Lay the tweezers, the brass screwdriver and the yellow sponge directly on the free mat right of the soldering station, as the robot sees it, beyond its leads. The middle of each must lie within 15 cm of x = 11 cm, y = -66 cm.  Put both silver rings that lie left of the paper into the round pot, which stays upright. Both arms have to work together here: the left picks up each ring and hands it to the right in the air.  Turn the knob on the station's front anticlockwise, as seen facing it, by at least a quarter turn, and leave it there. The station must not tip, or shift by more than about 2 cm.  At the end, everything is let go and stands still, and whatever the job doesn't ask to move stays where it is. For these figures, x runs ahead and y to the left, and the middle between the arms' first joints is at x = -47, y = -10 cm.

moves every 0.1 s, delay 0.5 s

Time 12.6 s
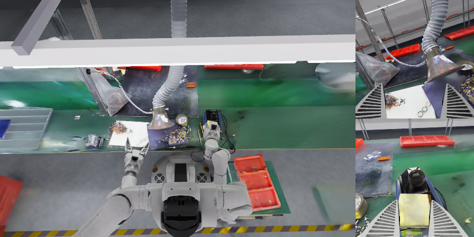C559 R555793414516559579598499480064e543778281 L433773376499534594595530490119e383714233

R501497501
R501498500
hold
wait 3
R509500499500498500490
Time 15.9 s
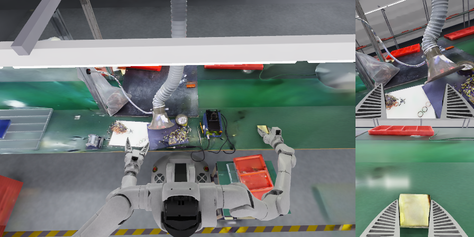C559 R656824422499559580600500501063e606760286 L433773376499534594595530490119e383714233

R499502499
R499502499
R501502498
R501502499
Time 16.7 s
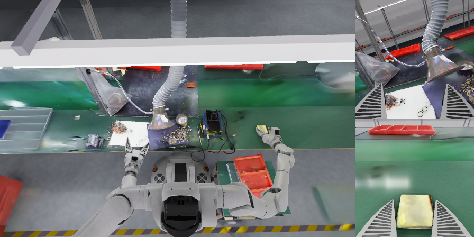C559 R656826423499559581600500502080e605761288 L433773376499534594595530490119e383714233

R500491496
R500482493
R486473487500499500460
R474468483500497500460
R452477479501496501467
R438486478501495501491
R431489477501495502500
R433486479502495501500
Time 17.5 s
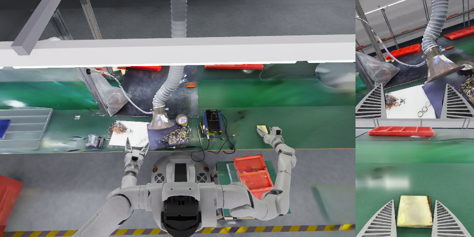C559 R655818421499558581600499502060e606760282 L433773376499534594595530490119e383714233

R433486479502495501500
R434485479502495502500
R434485480502495502500e476506472
R435485481502496501500e475505474
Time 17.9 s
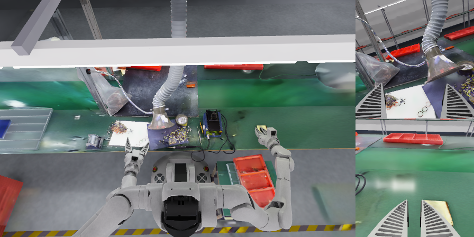C559 R634808414494556583600499508025e603761268 L433773376499534594595530490119e383714233

R435488484502497501500
R433492486501497501500
R433495489
R433496491
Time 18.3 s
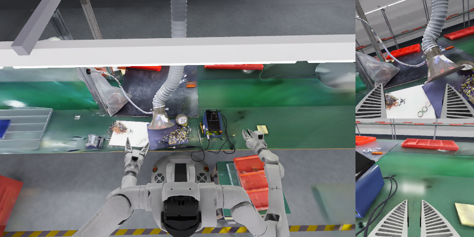C559 R608801406487553584599499515025e596762255 L433773376499534594595530490119e383714233

R433498494
R434499497
R435498499501501500500e468514505
R435498500e466514508
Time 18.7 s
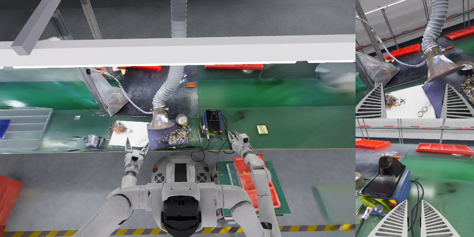C559 R581798401484551584598500518025e587765247 L433773376499534594595530490119e383714233

R446506504500503500500
R459515508499505500500
R481531515497507500500
R498543520496509500500
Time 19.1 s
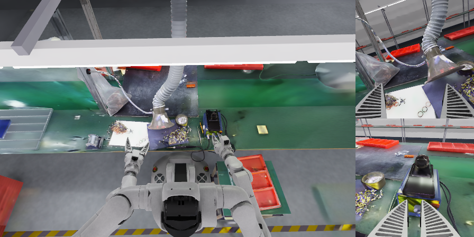C559 R553800398485552584598499518025e577768246 L433773376499534594595530490119e383714233

R504535518498508500500
R502524513499505500500
R502511508
R500501504
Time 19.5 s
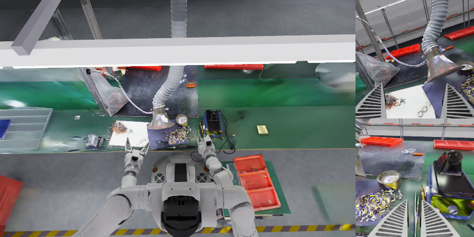C559 R535808399490554583599500512025e565773250 L433773376499534594595530490119e383714233

R499498502
R499498501
R499498501
R499498501
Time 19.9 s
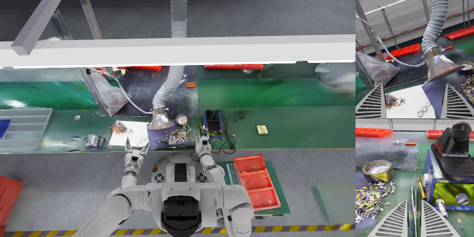C559 R537819404497557582600499504025e559775254 L433773376499534594595530490119e383714233

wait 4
R499507505
R499514509
R499516510
R498513509
R498509506
R498506503
R498504502
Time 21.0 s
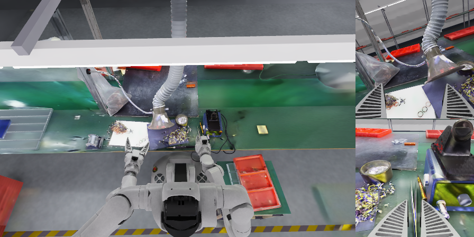C559 R537821406498556582600499504025e559775256 L433773376499534594595530490119e383714233

R499503501
R499502501
hold
R499501500500500501481
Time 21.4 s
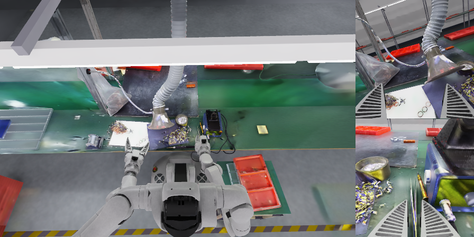C559 R536825409498556583600499504025e559776258 L433773376499534594595530490119e383714233

R499501499500500501481
R499502499
R499502499
hold
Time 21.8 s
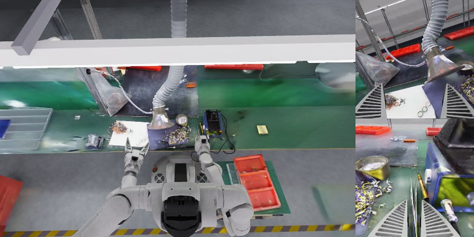C559 R536826409498556583600499504025e559776258 L433773376499534594595530490119e383714233

hold
hold
hold
R500495499
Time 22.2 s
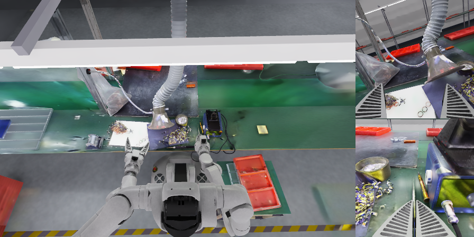C559 R536825410497556583600500504003e558776258 L433773376499534594595530490119e383714233

R500489499
R500480496
R500474493
R501477493
R501482494
R501490497
R501496499
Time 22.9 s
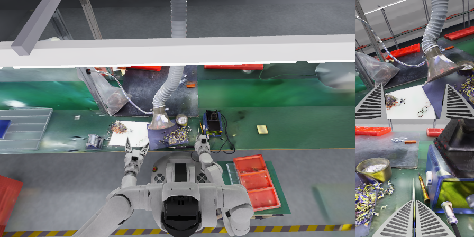C559 R535822409497556583600500504003e558776258 L433773376499534594595530490119e383714233

hold
R501499500
R501498500
R502498500
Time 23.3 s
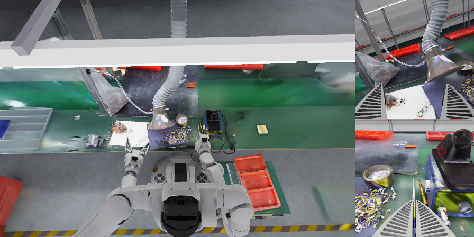C559 R535815407497556583600500504003e557776257 L433773376499534594595530490119e383714233

hold
hold
hold
hold
R499492496501499500500
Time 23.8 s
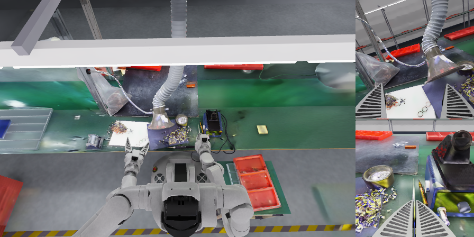C559 R536815407497556583600500504003e557776257 L433773376499534594595530490119e383714233

R499484491502498500500
R499469482505495500500
R498457475507493500500
R509459475507493500500
R519465478505494501500
R536480485503496501500
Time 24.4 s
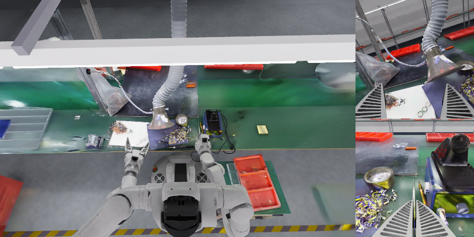C559 R536811405496555584600500504003e560774254 L433773376499534594595530490119e383714233

R548492492
R556500495e512488487
R559503497
R561505500
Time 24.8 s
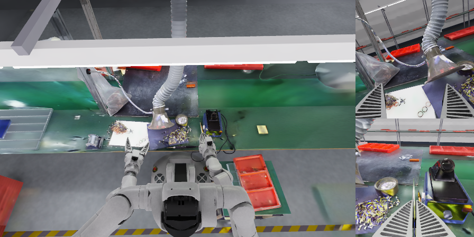C559 R541795397489547588599499513003e568769244 L433773376499534594595530490119e383714233

R560506502499501500500
R557510507499502500500
R554513513498502500500
R552518522497503500500
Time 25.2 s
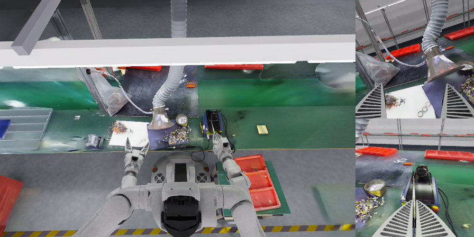C559 R565792395488546588599499514003e576764239 L433773376499534594595530490119e383714233

R549522527497504500500e514513537
R547527532496505500500e512514543
R547530536496506499500
R540529535496505499500
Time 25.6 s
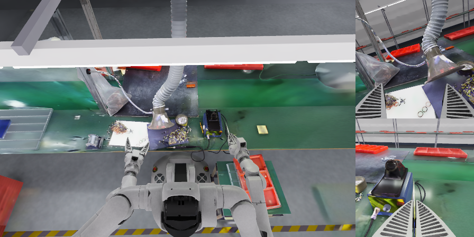C559 R590796397490548587599500512003e582764243 L433773376499534594595530490119e383714233

R538527532496504499500
R526524524498502499500
R515522518
R507520513
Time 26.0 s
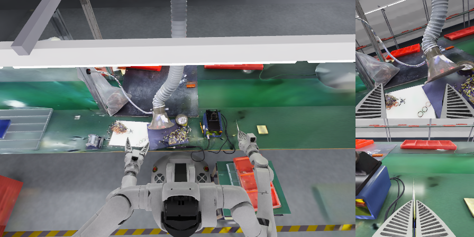C559 R608808409496554584600501504003e588768257 L433773376499534594595530490119e383714233

R505518510
R503511507
R501505504
R500501502500500499526
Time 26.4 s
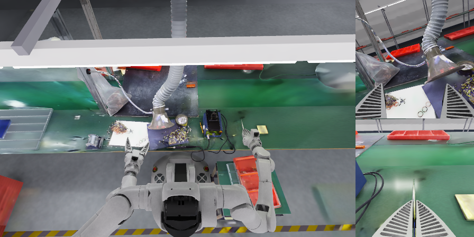C559 R619820418499557582600501500003e590770269 L433773376499534594595530490119e383714233

R499501501500500499526
R500500501500500499514
hold
hold
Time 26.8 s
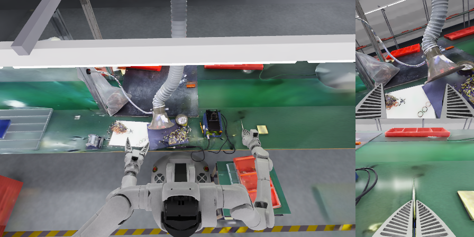C559 R620825420500557582600501500003e590771272 L433773376499534594595530490119e383714233

hold
hold
hold
hold
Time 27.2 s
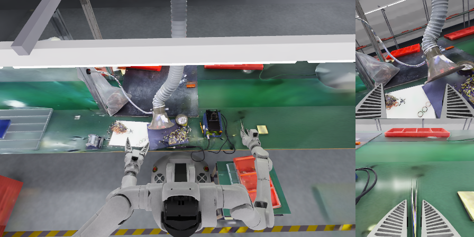C559 R620825420500557582600500500028e590771272 L433773376499534594595530490119e383714233

hold
hold
R500492497
R500484494
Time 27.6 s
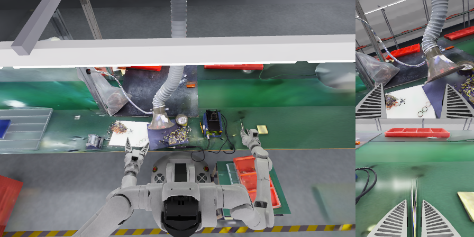C559 R620825421500557582600500500028e590771271 L433773376499534594595530490119e383714233

R493472486501500500486
R483464479502500501486
R466467474504499501495
R453472471506499501500
R447476471506499501500
R449475474506499500500
R446481480504500499500
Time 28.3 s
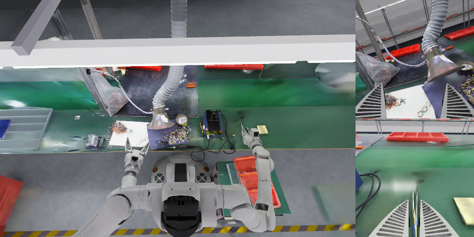C559 R618813417501555584600499500013e588770266 L433773376499534594595530490119e383714233

R446484485502501497500
R444489493501502496500
R443495499499502495500e474507502
R442498506498502494500e473513517
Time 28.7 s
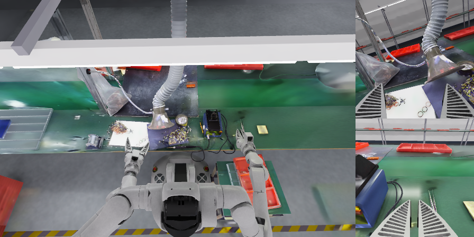C559 R598802406499547588600499502014e580769252 L433773376499534594595530490119e383714233

R442497511498503493500
R443497513498503493500
R443497515498503493500
R451505519497504492500
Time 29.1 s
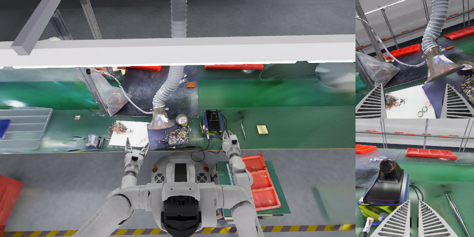C559 R577798403503546589600494500014e571769245 L433773376499534594595530490119e383714233

R458510524496504491500
R471520531495505489500
R481529536495505488500
R491535539495505488500
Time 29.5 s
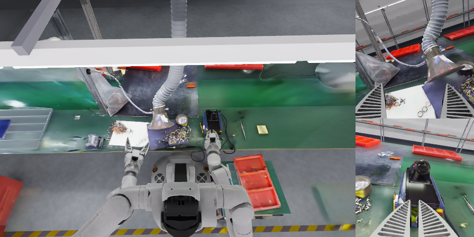C559 R548799406512549586598482496014e557775257 L433773376499534594595530490119e383714233

R497536540495505488500e467492545
R498526531496504491500e473491535
R494512515498502498500e490496519 Le500500500
R500508512499502498500
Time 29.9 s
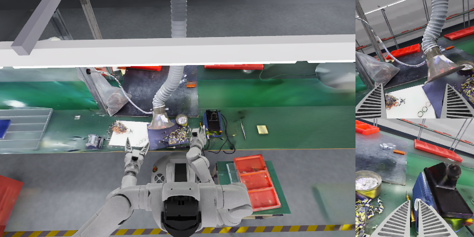C559 R536808416526552581594466492014e542777273 L433773376499534594595530490119e383714233

R500508508
R499504504
R500502501
R500503500
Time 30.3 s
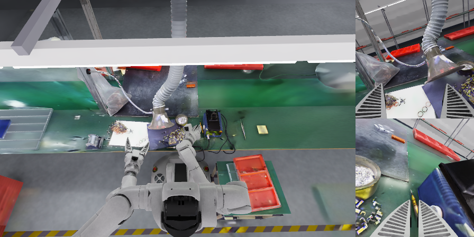C559 R534818427537552577588454489014e533775286 L433773376499534594595530490119e383714233

R500502500
hold
hold
hold
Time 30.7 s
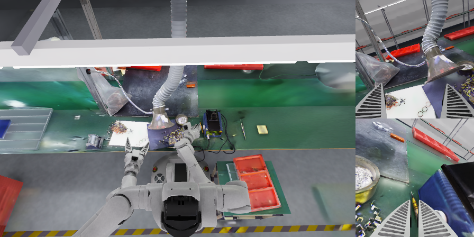C559 R535820429539552576587452489014e532775290 L433773376499534594595530490119e383714233

R503504503
R505508507498500501500
R505509508
R504507507498500500500
R503507505e494497504
R503506505e495498502
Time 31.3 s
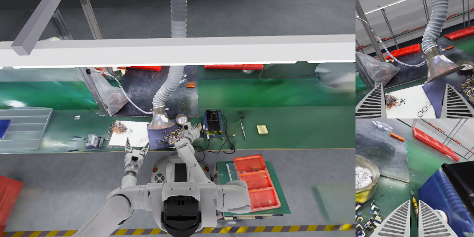C559 R535821429539552576587453488014e532775290 L433773376499534594595530490119e383714233

R501504503
R502502502
R502501502
R502501502
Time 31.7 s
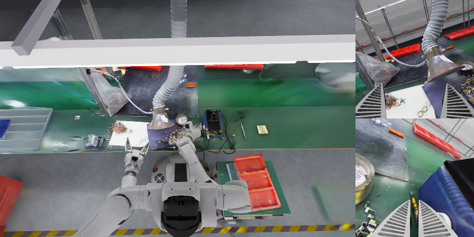C559 R537824432539555574588453489014e532774293 L433773376499534594595530490119e383714233

R498501501
R495501500500499499500
R492500499500498499500
R490500498
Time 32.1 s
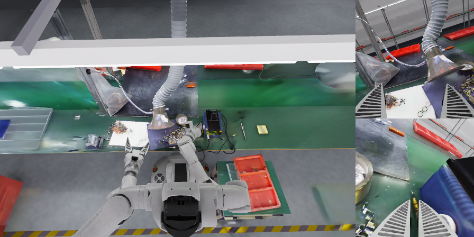C559 R537825433538555574588453489014e531774293 L433773376499534594595530490119e383714233

R491501498500498500500
R491501498
R490499498500498500500
R490498498
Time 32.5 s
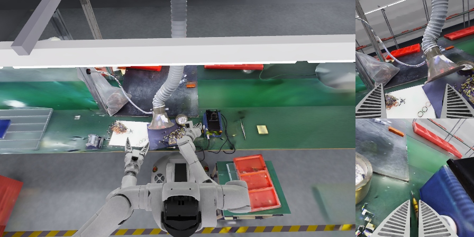C559 R537825433538554575587453490015e531774294 L433773376499534594595530490119e383714233

R493492496500496500500
R495487494500493500500
R503489484501496502508
R507494475502499505508
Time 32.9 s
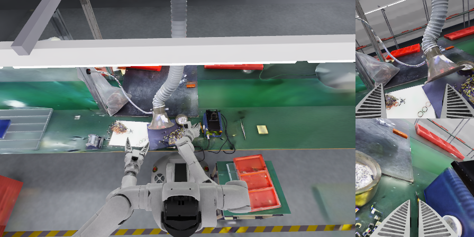C559 R533825433537554575588453491015e531774293 L433773376499534594595530490119e383714233

R503501480500499504505
R504502482500500504500
R505500482501502504500
R504502481501502504500
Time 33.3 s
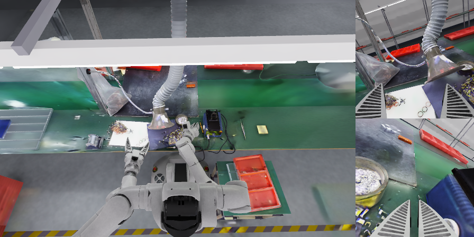C559 R532820431531554578589455495018e534775289 L433773376499534594595530490119e383714233

R503501485501501504500
R503501490
R502501492501501502500
R501501492
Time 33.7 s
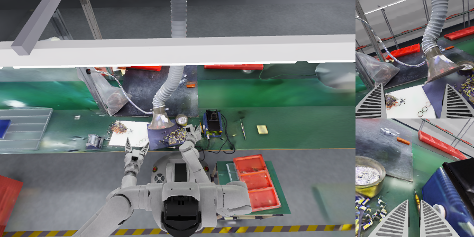C559 R533819424528554579592460494022e537777282 L433773376499534594595530490119e383714233

R501500492500500502500
R502500493
R502501493500500501500
R501502493501500502500e497498490
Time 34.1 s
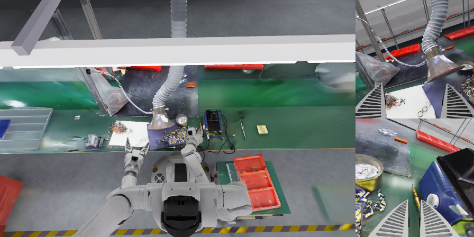C559 R534819419527554579593465492022e538777275 L433773376499534594595530490119e383714233

R500501494e497498490
R501500496
hold
hold
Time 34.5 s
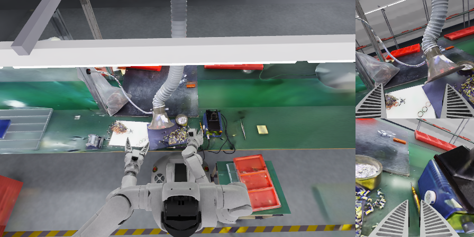C559 R535819417527554580594466491022e538777273 L433773376499534594595530490119e383714233

hold
hold
hold
hold
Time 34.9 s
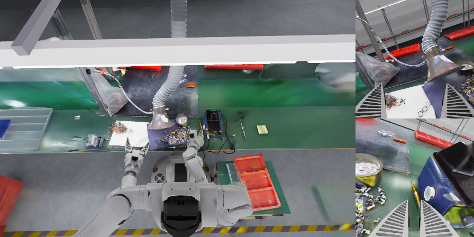C559 R535819415526554580594468491022e538776270 L433773376499534594595530490119e383714233

hold
R499500508498500498489
R498501516497498497489
R498500525496497495500
R499500530495496493500
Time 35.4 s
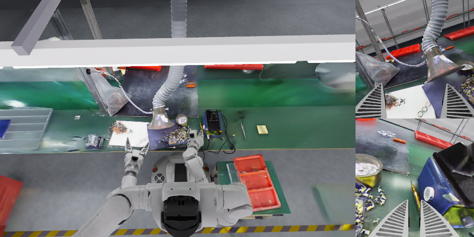C559 R536819415526554580594468491022e538776271 L433773376499534594595530490119e383714233

R499499530494498493500
R501499527495501493500
R502500518496505494500
R505502511496507495500
R503505509497505498500
